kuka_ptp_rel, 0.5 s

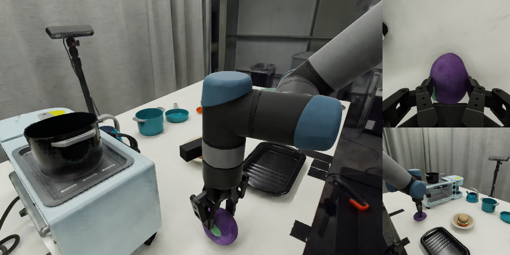R joints -173 -79 127 -138 -90 29, 422 188 54, 0 0 -100, -38 -93 0, 49. Camera 286 491 442, 49 -74 -46, -84 -55 -3

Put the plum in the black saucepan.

PTP_REL {A1 0.17, A2 -8.98, A3 -8.61, A4 17.68, A5 -0.05, A6 0.17}
GRIP(9.4)
